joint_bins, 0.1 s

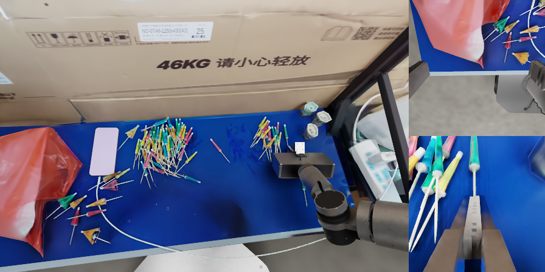R joints 144 -81 -32 57 10 -49 -66, 530 -297 25, 68 -12 -73, -8 -99 9, 0. L joints -127 -59 131 -114 -52 116 -56, 386 447 280, 2 0 -100, 3 -100 0, 78. Camera 281 56 772, 38 -10 -92, -8 -99 8

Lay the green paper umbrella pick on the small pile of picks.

127 127 127 126 128 129 129 0 128 128 128 128 128 128 128 254
